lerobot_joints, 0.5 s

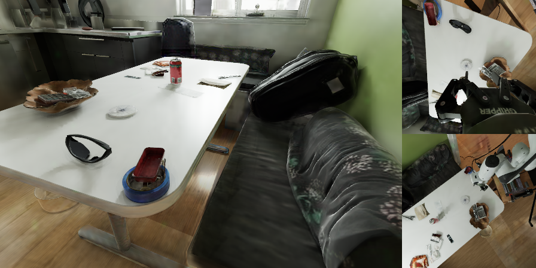R joints 14 -20 1 -143 1 132 -25, 447 126 318, 12 3 -99, -62 78 -5, 71. Camera 263 -508 317, 66 55 -51, 65 -76 3
{"j1.pos": 14.4, "j2.pos": -20.1, "j3.pos": 1.2, "j4.pos": -143.1, "j5.pos": 0.9, "j6.pos": 132.5, "j7.pos": -24.6, "grip.pos": 80}

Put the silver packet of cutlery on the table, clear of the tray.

{"j1.pos": 18.5, "j2.pos": -8.2, "j3.pos": 3.3, "j4.pos": -136.2, "j5.pos": 2.8, "j6.pos": 135.8, "j7.pos": -31.8, "grip.pos": 79}
